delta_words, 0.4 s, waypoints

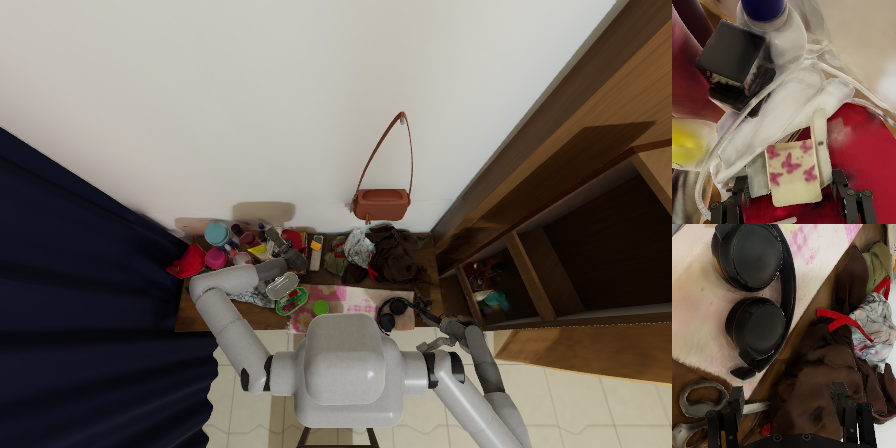R 300 1210 104, -55 71 45, -54 -71 46, 72. L -275 1233 383, -41 79 47, 75 0 66, 66. Camera 1323, -2 93 37, 100 2 0

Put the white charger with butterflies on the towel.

R right 0 tipaway 0 open 1 L right 1 up 27 near 1 close 10
